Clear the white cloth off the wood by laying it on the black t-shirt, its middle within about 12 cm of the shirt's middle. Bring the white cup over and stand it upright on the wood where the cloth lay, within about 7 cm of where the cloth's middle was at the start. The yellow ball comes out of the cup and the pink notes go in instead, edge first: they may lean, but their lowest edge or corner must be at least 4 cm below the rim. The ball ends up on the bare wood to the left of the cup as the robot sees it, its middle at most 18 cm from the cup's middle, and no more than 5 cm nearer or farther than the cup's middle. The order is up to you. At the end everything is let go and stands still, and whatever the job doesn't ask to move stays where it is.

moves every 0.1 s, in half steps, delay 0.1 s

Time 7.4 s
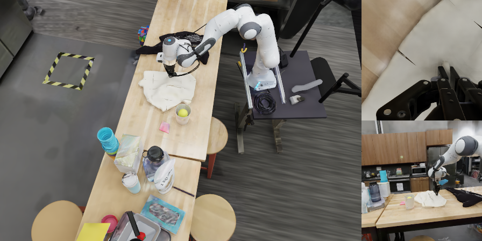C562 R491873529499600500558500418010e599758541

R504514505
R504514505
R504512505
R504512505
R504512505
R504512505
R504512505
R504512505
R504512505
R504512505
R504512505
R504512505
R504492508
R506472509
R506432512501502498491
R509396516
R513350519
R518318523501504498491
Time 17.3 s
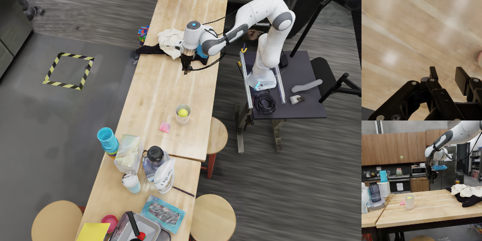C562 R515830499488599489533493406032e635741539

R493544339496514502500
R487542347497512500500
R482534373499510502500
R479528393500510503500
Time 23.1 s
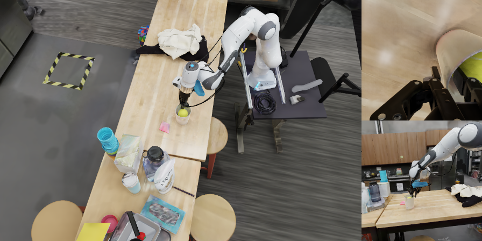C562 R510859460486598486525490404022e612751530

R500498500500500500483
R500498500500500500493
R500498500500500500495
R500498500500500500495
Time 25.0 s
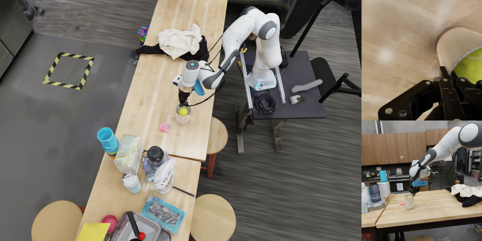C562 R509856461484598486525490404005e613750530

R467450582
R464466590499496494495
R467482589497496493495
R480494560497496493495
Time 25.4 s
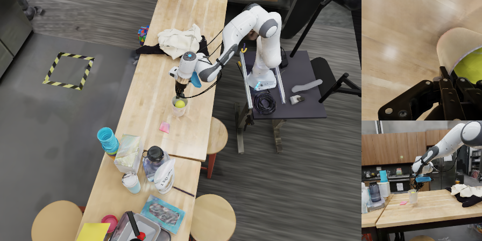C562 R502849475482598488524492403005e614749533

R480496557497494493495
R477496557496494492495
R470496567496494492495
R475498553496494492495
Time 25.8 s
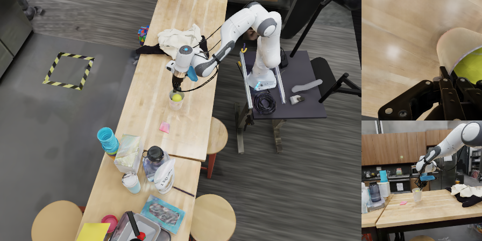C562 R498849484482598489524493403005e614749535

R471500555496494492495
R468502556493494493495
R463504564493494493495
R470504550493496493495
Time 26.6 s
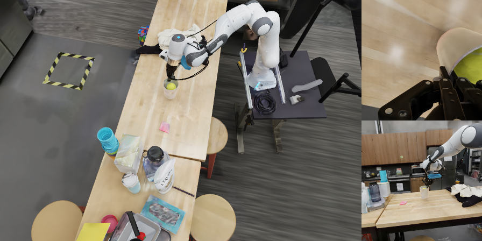C562 R489848505483598490523494403005e610750540

R475520529492494494495
R480528518492494494495
R484532513492494494495
R482530512493496495495
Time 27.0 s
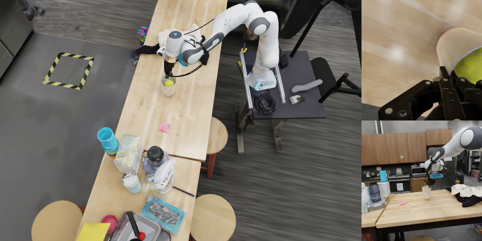C562 R486851512484598490524494403005e607752541

R483528507492496497495
R484524501492496497495
R486524500493494500495
R485520497493496500495
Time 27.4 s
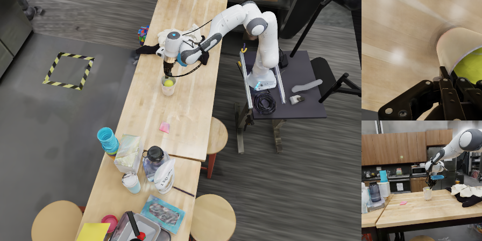C562 R485855514486598490524493403005e605753542

R486520495493496500495
R487522494493496500495
R487520494493496500495
R487516494493496500495
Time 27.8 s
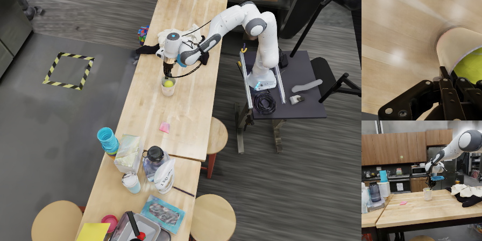C562 R485857514486598490524493403005e605754542

R487512494493496500495
R487508494492496501495
R487506494492496501495
R489504495492496501495
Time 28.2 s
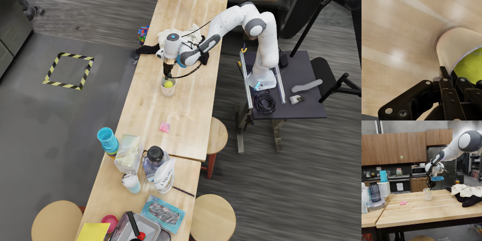C562 R484858514486598490524493403005e604754542

R489504495493496500495
R491504496494496501495
R493504495
R496502495
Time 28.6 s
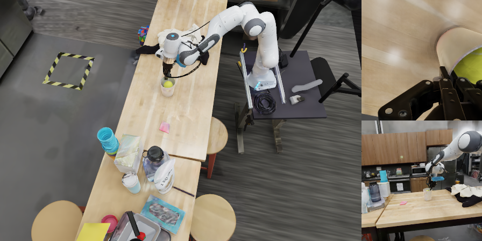C562 R484858514486598487525491404005e603755542

R499502494
R501502496
R501502496
hold
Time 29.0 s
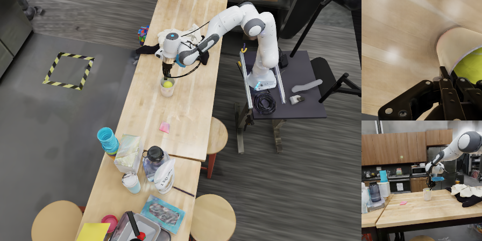C562 R483858513485598486526490404005e603755542

hold
hold
hold
R502502501500500500521
R502502501500500500521
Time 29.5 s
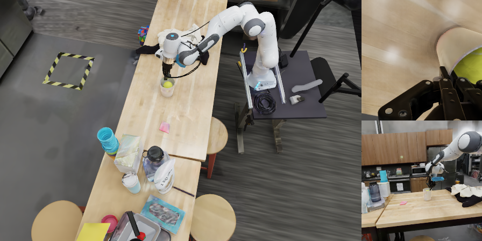C562 R483858513485598486526490404006e603755543

R502502501501500498520
R502500501501500498511
hold
R500496503
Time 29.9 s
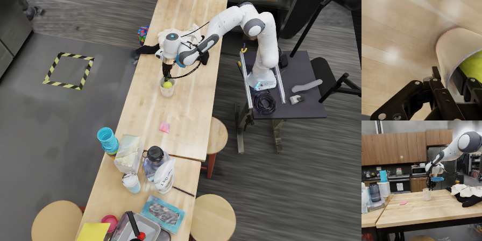C562 R483859513486598486526490404026e603755543

R500496503
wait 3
R503500502
R503500502
R503480502
R503462502503500495500
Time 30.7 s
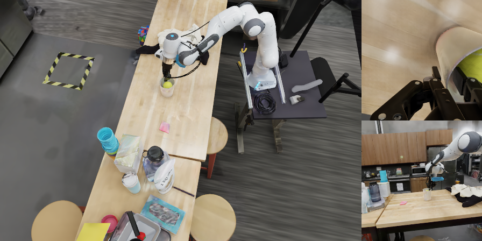C562 R483858513486598486526490404026e603755543

R504434501506500495500
R504414501507502493500
R513412478515502489519
R520420453521502483518
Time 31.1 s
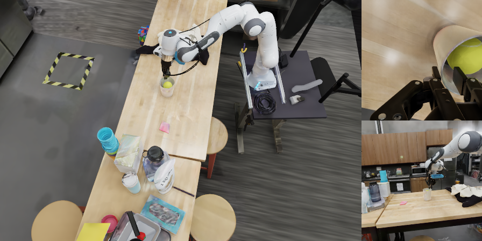C562 R483850513489599487526490404027e603755542

R521460439524500480529
R517496434523500482520
R504530456517502490511
R492550480511504495500
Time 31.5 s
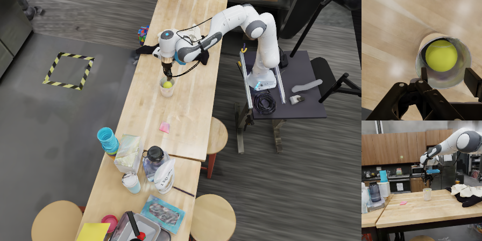C562 R488842504499600496527496404057e603756539

R488542499507504497500
R485526507506504499500
R487508505
R489500502505502503500
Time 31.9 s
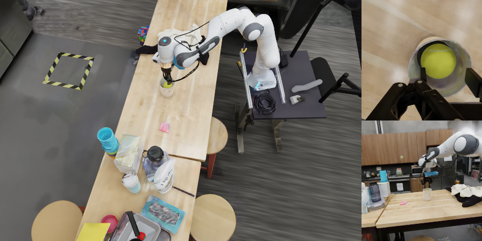C562 R488848502502600498526497404058e600758537

R492498501505502503500
R493500503
R497502500
hold
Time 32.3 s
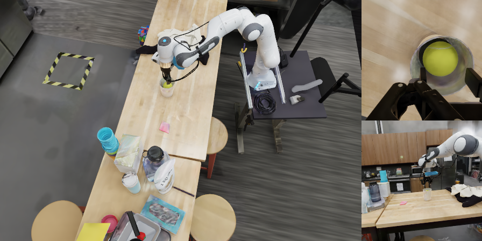C562 R487848503501600499526499403058e599759537

hold
hold
hold
hold
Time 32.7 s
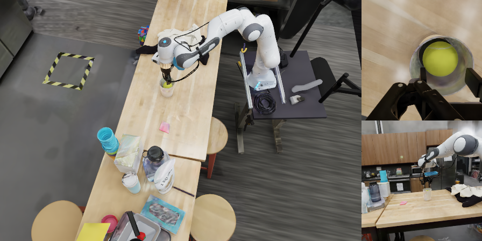C562 R487848502501600500525500403058e599759536

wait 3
R501520498
R505538496
R505536496
R507542497
R506540499
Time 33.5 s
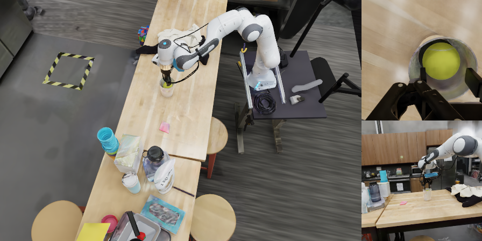C562 R487852502501600500525500403058e598759536

R504536501
R505534503
R505528503
R505524503
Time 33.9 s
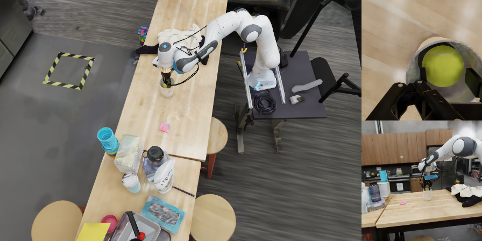C562 R487857502501600500526500403058e597760536

R504522501
R504520501
R504520501
R506518502
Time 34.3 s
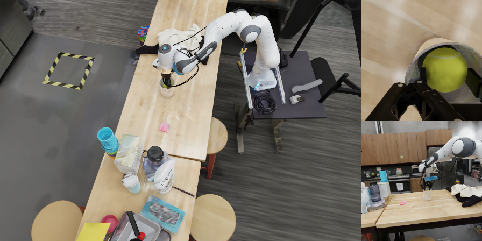C562 R487860502501600500526500403058e596761536

R505512503
R507512505
R507510505
R507510505
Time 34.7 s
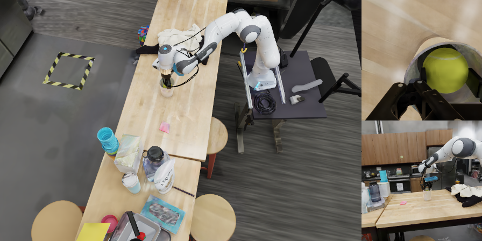C562 R486861502500600500526500403058e596761536

R507510505
R507510505
R507510505
R507508505
R506504502
R506502502
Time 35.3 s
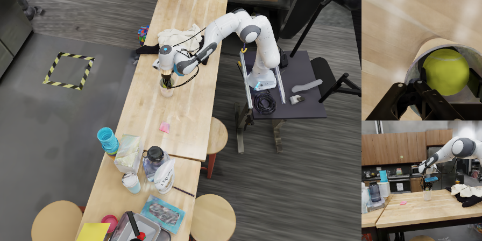C562 R487862502500600500525500403058e596761536

R504500501
R504498501
R504498501
R504498501500500500460
R504498501500500500460
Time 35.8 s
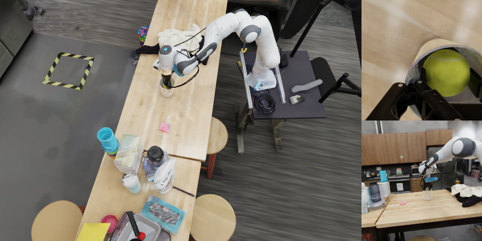C562 R487862502500600500525500403056e596761536

R503498500500500500460
R502500501500500500460
R502500501500500500460
R502500501500500500460
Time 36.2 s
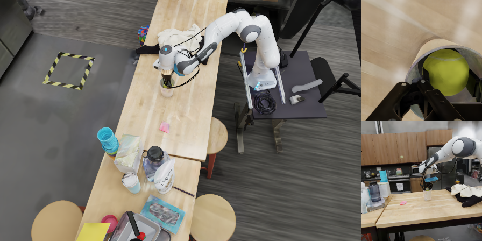C562 R487862502500600500525500403051e597761536

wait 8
R500480500
R500460500
R500426500
R500392500
R499366492
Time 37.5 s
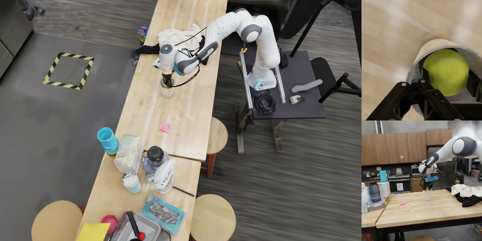C562 R488860503500600500525500403051e598760536

R495354482
R493384451
R490418420
R489450404
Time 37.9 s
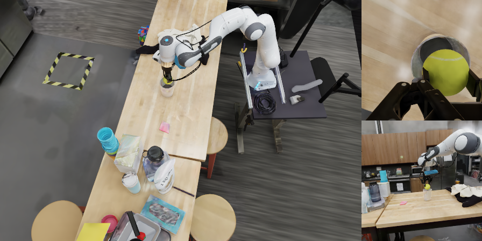C562 R488842501499600502525502403051e602757536

R486476395
R478490395
R474496394
R470514399
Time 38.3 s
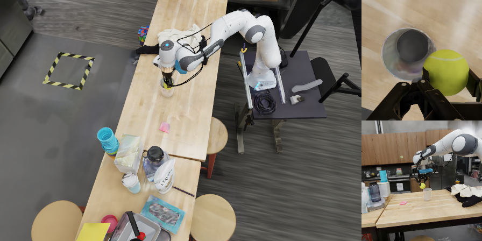C562 R489839487499600501525501403051e600759532

R470528406
R472538415
R474556436
R474568453
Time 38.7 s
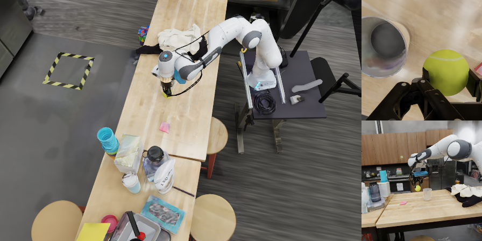C562 R488846475500600501526501403051e595765527

R475576466
R474580474
R475576480
R480566483
